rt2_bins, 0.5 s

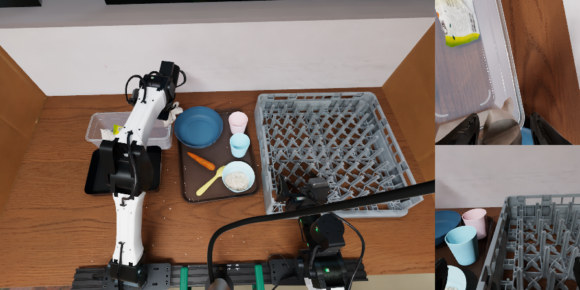R 243 -232 200, 99 9 -8, 9 -99 -7, 91. L 542 213 160, 39 35 -85, 92 -21 33, 37. Camera -13 2 849, 50 -1 -87, -3 -100 -1

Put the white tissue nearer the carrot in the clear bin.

0 128 128 128 128 128 128 0 122 173 97 124 163 139 171
